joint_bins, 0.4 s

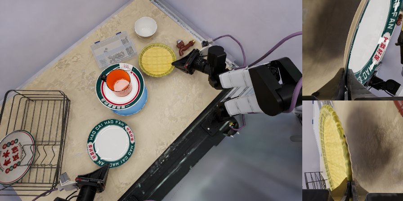R joints -24 83 12 44 -31 67, 318 -323 64, 90 15 -41, -37 -20 -90, 5. L joints 13 57 13 -12 48 -42, 196 205 62, 53 -64 -55, 35 -43 83, 4. Camera 139 -1 767, 18 -16 -97, -69 -72 -1

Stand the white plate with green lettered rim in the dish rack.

128 127 129 126 128 128 0 128 129 129 127 128 128 0
